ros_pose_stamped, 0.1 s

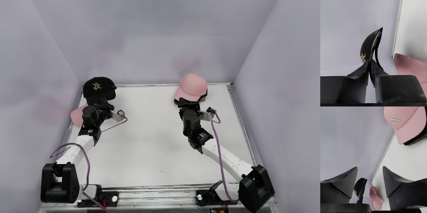R 407 -144 278, 97 -16 -17, -21 -29 -93, 59. L 465 285 238, 94 -26 -22, -22 2 -97, 5. Camera -92 -18 985, 56 0 -83, -2 -100 -1
right_pose: {position: {x: 0.4073, y: -0.1437, z: 0.2785}, orientation: {x: -0.583, y: 0.496, z: -0.551, w: 0.333}}
right_gripper: {position: 0.0595}
left_pose: {position: {x: 0.4654, y: 0.2846, z: 0.2375}, orientation: {x: -0.486, y: 0.613, z: -0.504, w: 0.368}}
left_gripper: {position: 0.0054}

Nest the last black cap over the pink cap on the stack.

right_pose: {position: {x: 0.4073, y: -0.1440, z: 0.2785}, orientation: {x: -0.583, y: 0.496, z: -0.551, w: 0.332}}
right_gripper: {position: 0.0596}
left_pose: {position: {x: 0.4872, y: 0.2082, z: 0.2821}, orientation: {x: -0.338, y: 0.657, z: -0.582, w: 0.340}}
left_gripper: {position: 0.0000}
